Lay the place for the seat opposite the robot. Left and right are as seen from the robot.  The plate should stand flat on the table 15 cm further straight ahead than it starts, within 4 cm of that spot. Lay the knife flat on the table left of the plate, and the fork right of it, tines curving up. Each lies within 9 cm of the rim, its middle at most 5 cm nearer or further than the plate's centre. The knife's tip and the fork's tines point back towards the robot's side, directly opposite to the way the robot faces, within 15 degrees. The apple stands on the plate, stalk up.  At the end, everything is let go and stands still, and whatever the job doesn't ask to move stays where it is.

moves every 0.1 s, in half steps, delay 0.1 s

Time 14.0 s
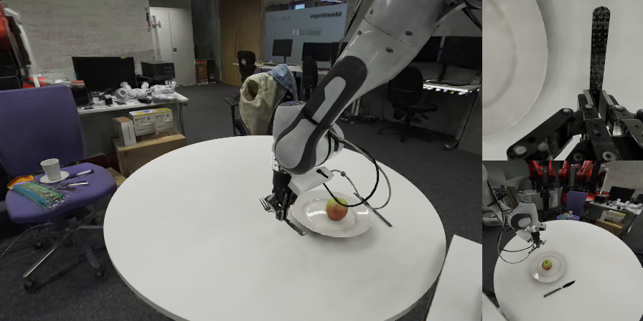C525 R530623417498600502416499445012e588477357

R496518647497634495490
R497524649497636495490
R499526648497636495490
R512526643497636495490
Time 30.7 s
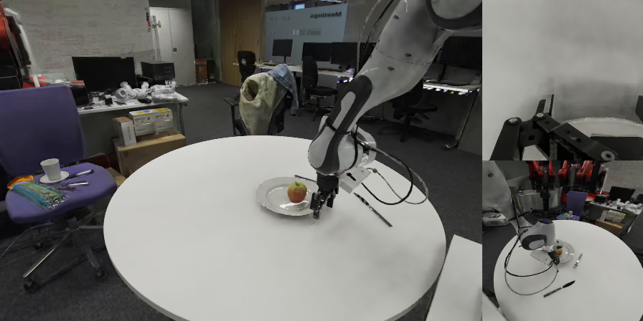C525 R569637436500600501431501427087e596482370

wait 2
R503498495
R510492489
R515482484
R519470483
R526460490500504502500
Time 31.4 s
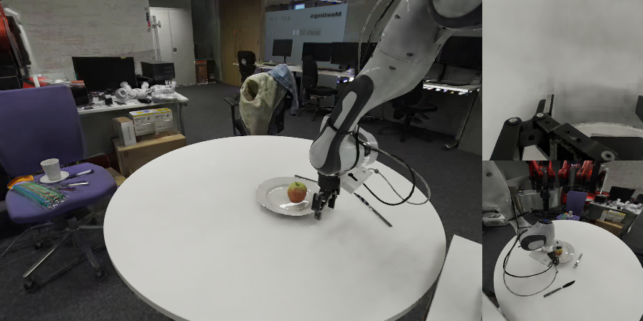C525 R570636434501600500431501428087e597481369

R532454496500508502500
R570452508500524502500
R602452512500538500500
R631464516498550500500
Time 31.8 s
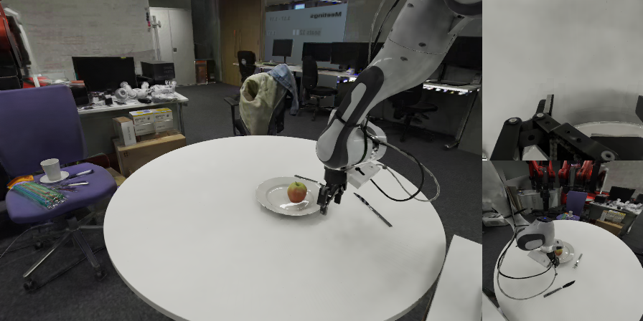C525 R576631435500600502427501431087e600477367

R642474517498558500500
R644492517499562502500
R640504518499564502500
R628514519499560502460
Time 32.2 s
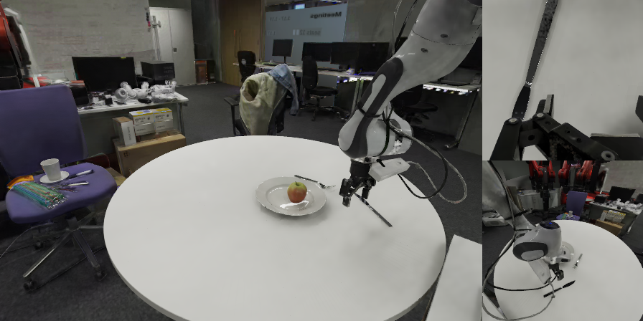C525 R601629439501600501410502457087e608474368

R616518521500556502460
R576520517500540502460
R543522514500526502460
R511520512500516500470
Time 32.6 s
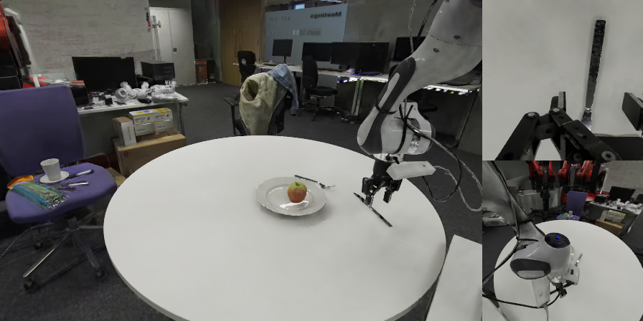C525 R616629440501600500403501475059e613475370

R495516514502510500480
R491512514502506500490
R489510515
R490510517
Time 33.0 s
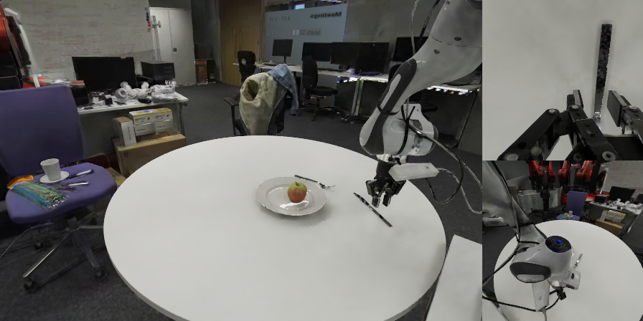C525 R618630440501600500402501479034e613475371

R490510517
R491510514
R495510512
R498506509
R501504506
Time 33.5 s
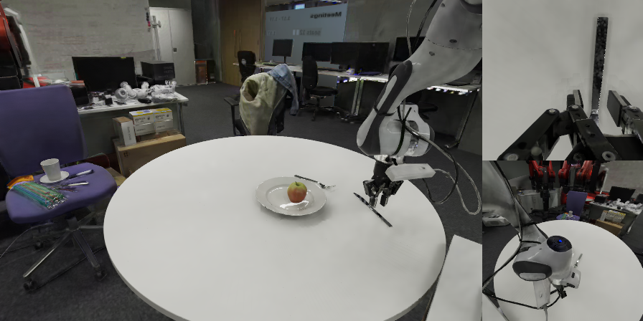C525 R616632441501600500402501480034e612476372

R505500503
R504498501
R504496499
R501496498
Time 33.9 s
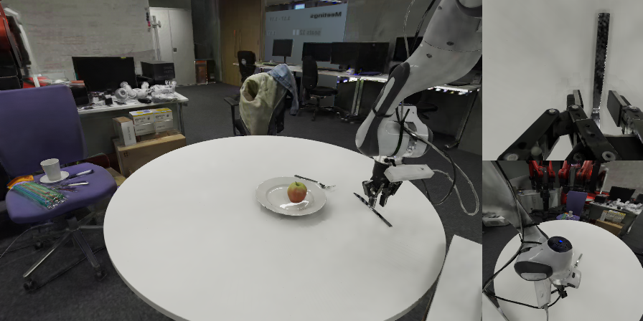C525 R616632442501600501402501481034e612477372

R501496498
R500496498
R500496498
R499496496
R499496496
R500496498
R501496498
R501496498
R501496498
R499496496
R499498496
R499498496
R501500496
R501500494
R497506497
R493510498
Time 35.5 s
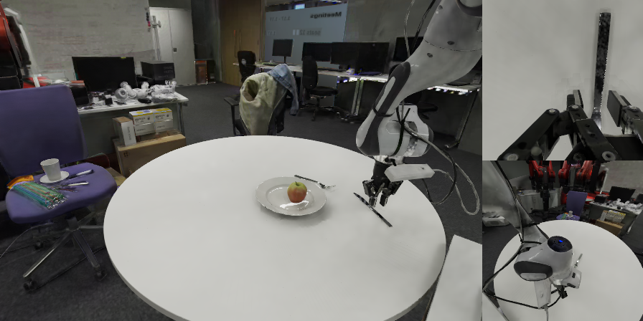C525 R617632442501600501402501481034e612477372

R494510499
R490514502500502502500
R489520505
R489520505
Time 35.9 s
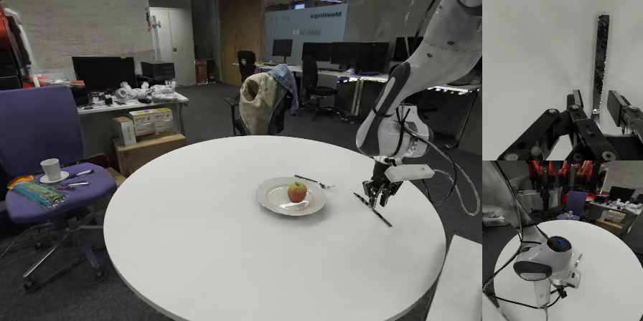C525 R616632441501600500402501481034e612477372

R493526506
R496530507
R498532509
R498530509
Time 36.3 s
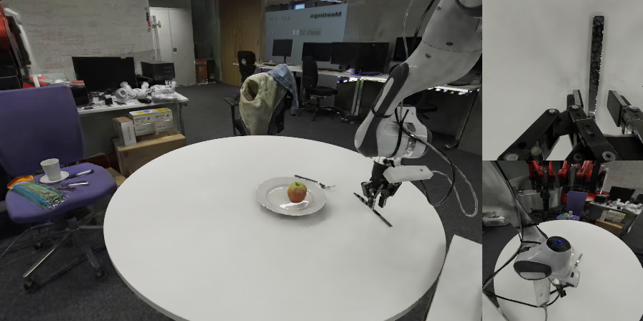C525 R615633441500600500402500481034e612477372

R500528510
R501528512
R501526514
R499526515
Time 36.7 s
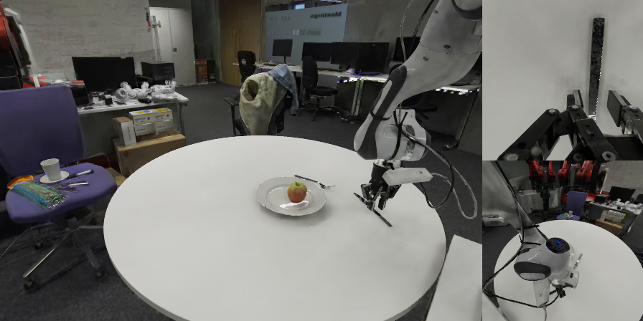C525 R615634440501600500402501481034e611478373

R499526515
R499528515
R500528516
R500528516
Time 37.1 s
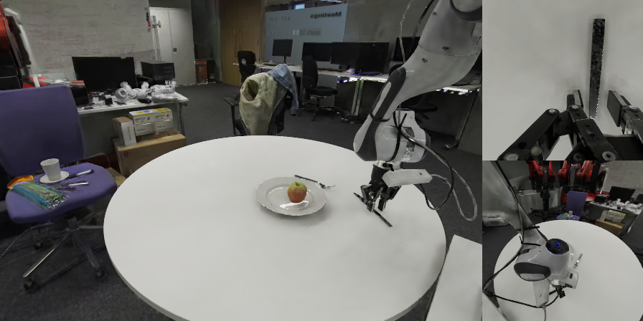C525 R615635440501600500402501481034e611478374

R500528516
R500528518
R500528518
R500528518
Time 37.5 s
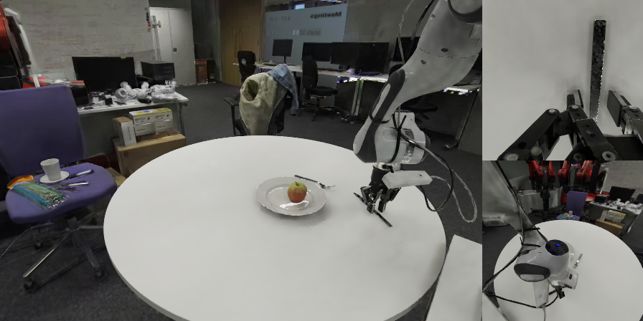C525 R615636440501600500402501482034e611479374

R498528519
R500500500500500500500
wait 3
R500500500500500500465
R500500500500500500465
R500500500500500500468
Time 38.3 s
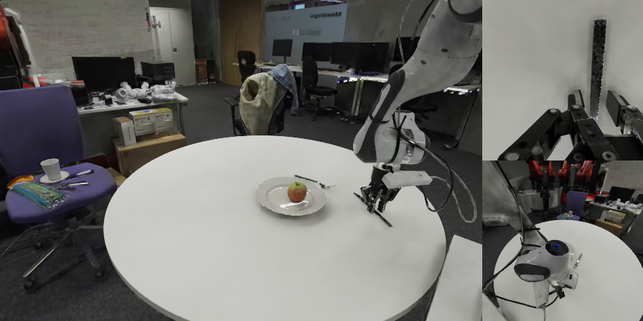C525 R615636440501600500402501482022e611479374

R500502498500500500478
R500502498500500500488
R500502498500500500490
R500502498500500500490
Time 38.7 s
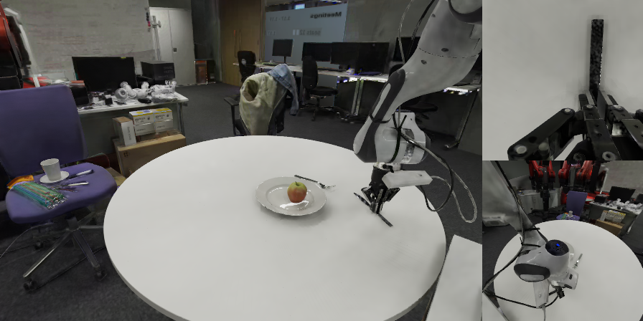C525 R615636440501600500402501482010e611479374

R500502498500500500490
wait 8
R500492500
R500482500
R498462500
R497444503
R481426498500514500490
R463418490498528500490
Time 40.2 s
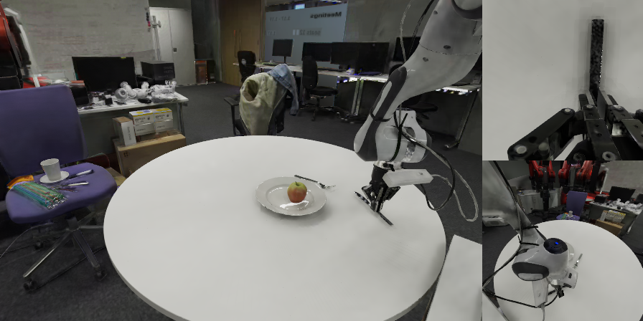C525 R615634440501600501402501482010e611477372

R427422479498550500490
R400432471498568500490
R370452463496590501490
R353470461496604499490
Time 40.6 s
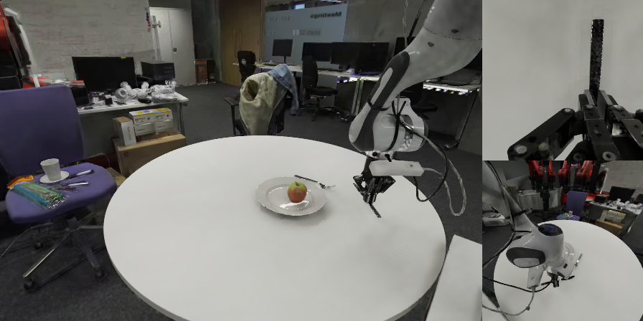C525 R601624437500600502401500512010e606472363

R343482464496614499490
R338488467498618499490
R336490476498622500490
R332492487498624500490
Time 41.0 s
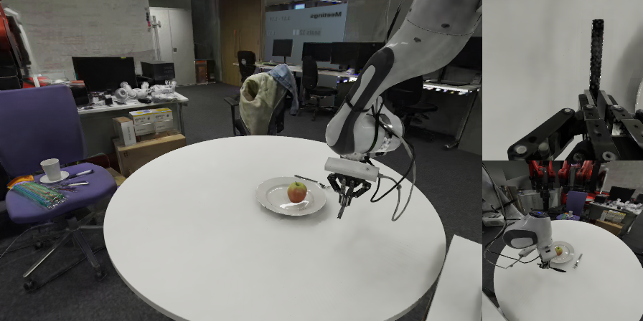C525 R577622428501600501423500563010e597471355

R332498503498624499490
R331502516497624497490
R328504529497624497490
R324508536497624497490
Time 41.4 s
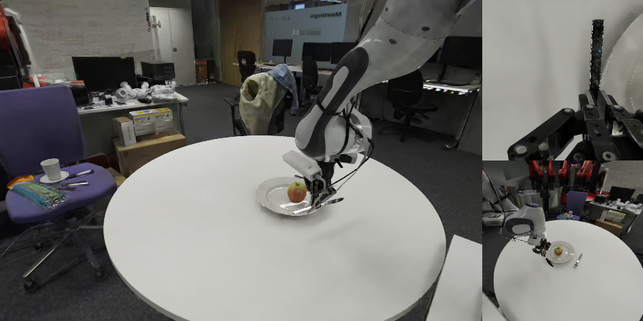C525 R555621425499600500466500594010e588474349

R322508539497622497490
R323510541497622495490
R335518540499612494490
R345528541499602494490
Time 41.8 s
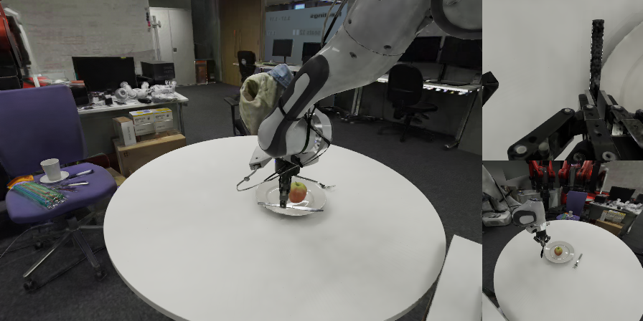C525 R527620426499600499534502594010e574484346

R376544540499582494490
R400556538499564494490
R436564534499542494490e435606503
R459568528499524496490e445596501
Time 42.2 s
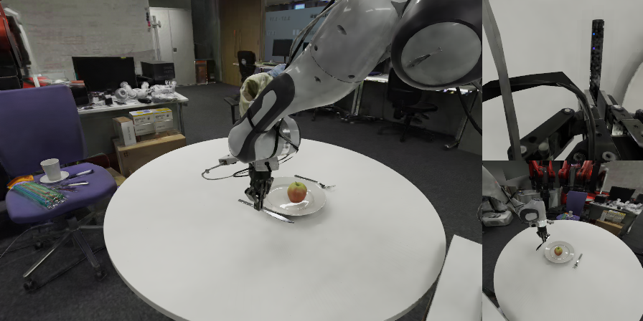C525 R512626429499600498565502576010e565495345

R475558523499512496490
R479548517499506496490
R482532512
R482518511e477542491
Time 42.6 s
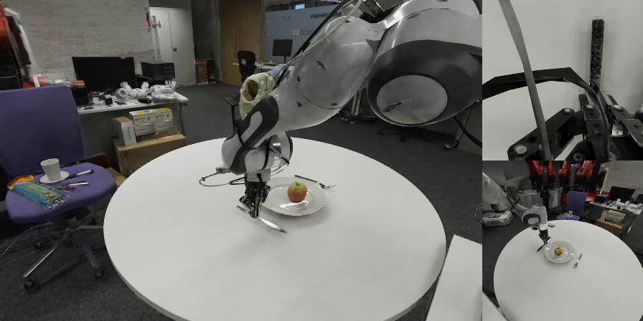C525 R511635430500600499568501574010e560503344

R484508510e481534490
R483502508
R483502506
R485502506
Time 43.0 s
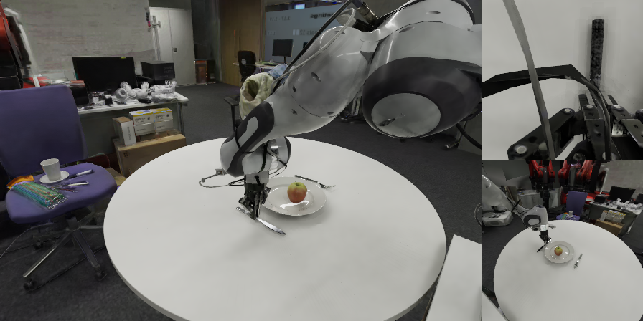C525 R510635431500600499570500572010e558506343

R487502505
R489504507
R493504504
R497504503
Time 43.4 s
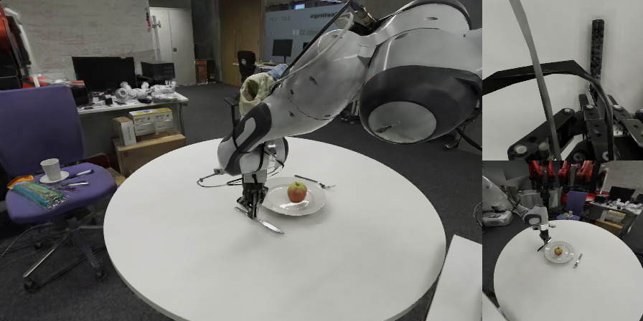C525 R509635431501600498569501573010e557507343

hold
hold
hold
hold
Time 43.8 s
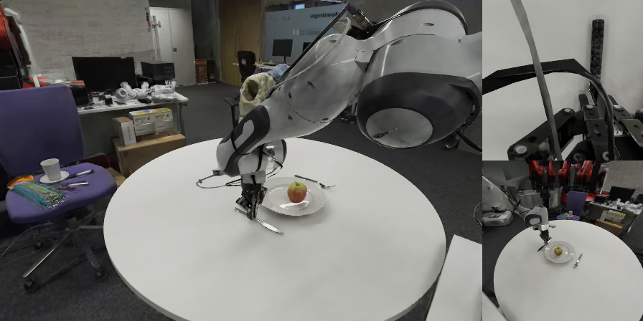C525 R508636432501600498568501573010e557508343

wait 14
R499498496
R501500496
hold
hold
hold
hold
hold
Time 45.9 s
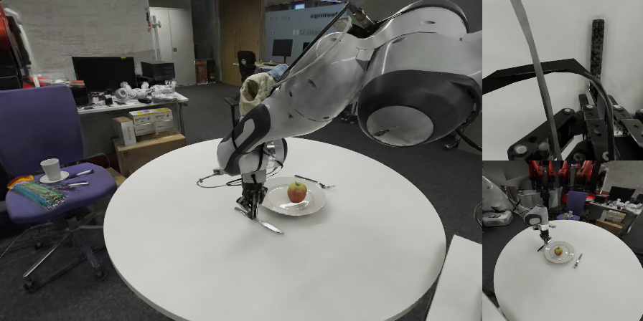C525 R509636431501600498569501573010e557508343

hold
hold
hold
R499502502502500500522
R499504502502500500522
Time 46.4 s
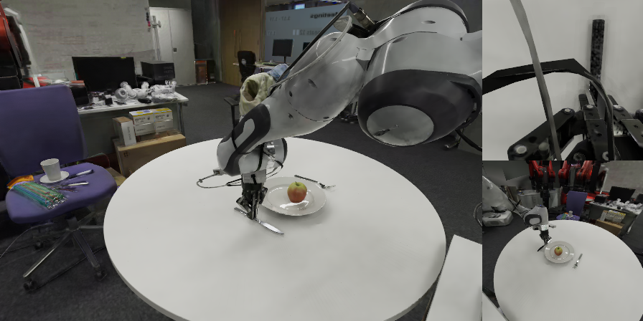C525 R509636431501600498569501573010e557508343

R499504502502500500522
R499506502502500500513
R500492502e492508483
R501478504e492502477
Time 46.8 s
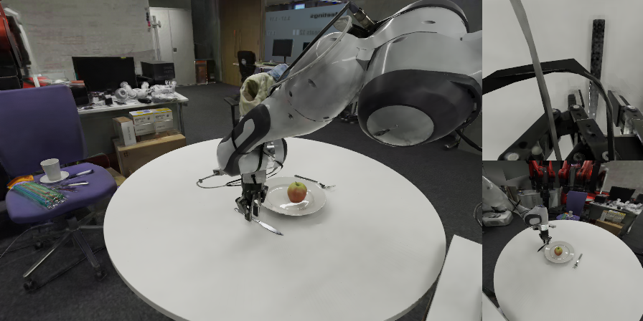C525 R508636431500600497569502573032e557508343

R502448501
R504422499
R513402485501500498540
R523390474500500498540
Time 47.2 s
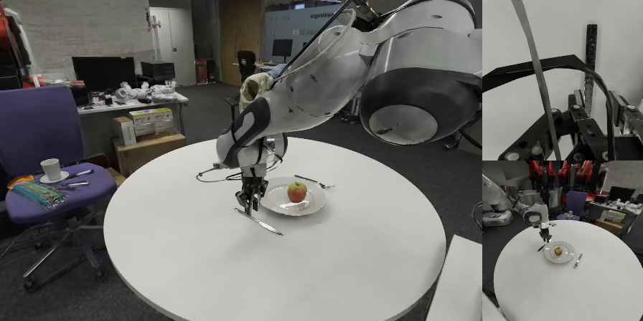C525 R508628432499600498569502573034e558504340

R535386465499500496540e523426435
R542386459501498496540e529424431
R540406462501498496534
R535426465503498495525
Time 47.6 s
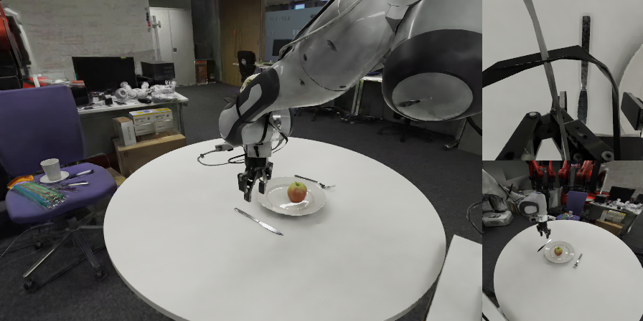C525 R511614429498600498569503572067e561496335

R527454475501498494515
R521474485502500493506
R513484495502500493500e499498480
R510488500504500493500
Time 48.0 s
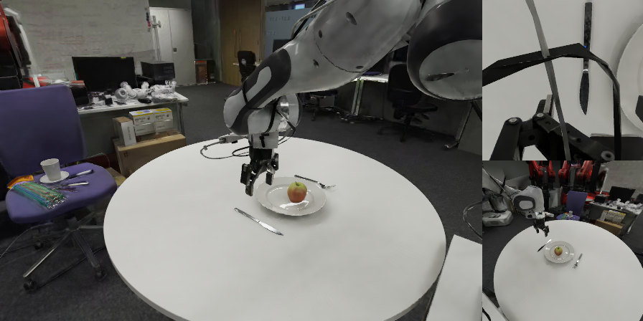C525 R514608425498600496569504572087e564490330

R505488503505498495500
R501488504505498495500
R501490504505498495500
R501494506
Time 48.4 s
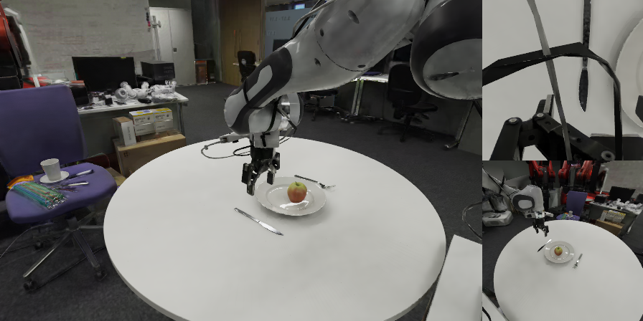C525 R514606425499600497568503573087e564490329

R503500505
R503504505
R501506506
R499504504
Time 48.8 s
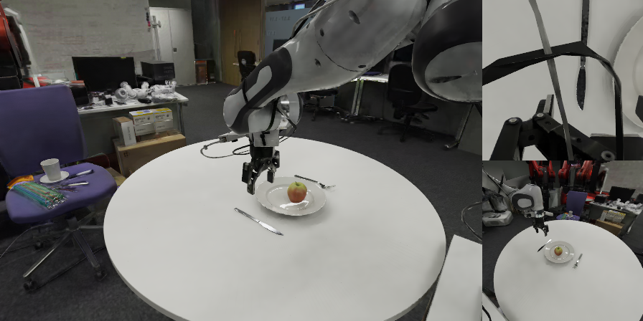C525 R515606425501600498568501573087e563490328

R497500503
R495498503
R495496503
R494496501
R494498501
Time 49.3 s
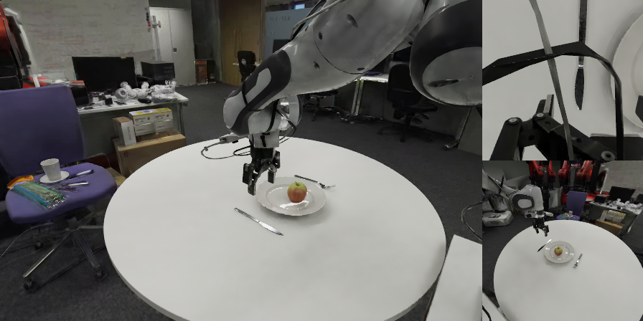C525 R515606425501600499568500573087e563491328

hold
hold
hold
hold
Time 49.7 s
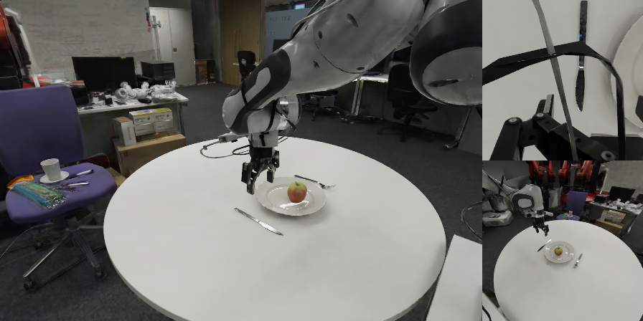C525 R515606426501600499568500573087e563491328

hold
hold
hold
hold
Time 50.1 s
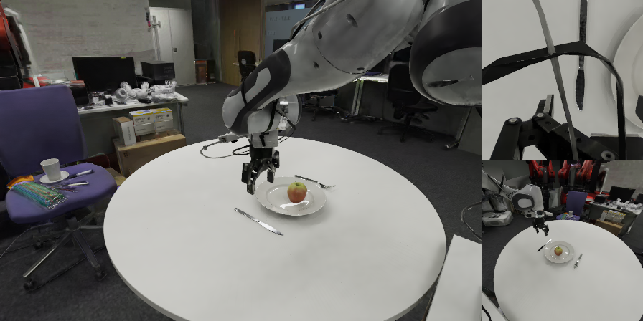C525 R515606425501600499568500573087e563491328

hold
hold
hold
hold
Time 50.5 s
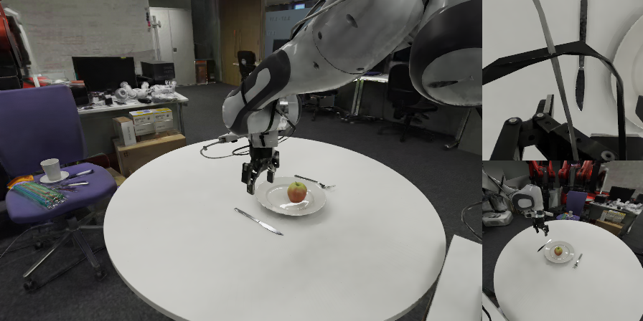C525 R515606425501600499568500573087e563491328

hold
hold
hold
hold
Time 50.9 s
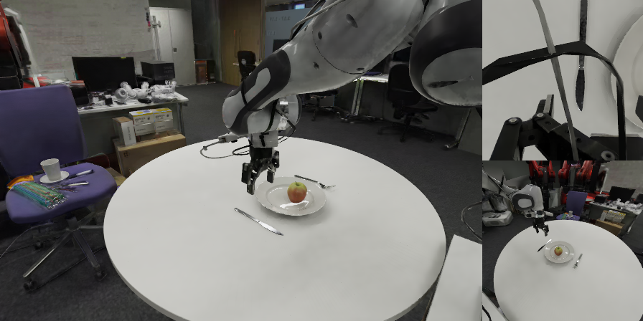C525 R515606425501600499568500573087e563491328

done
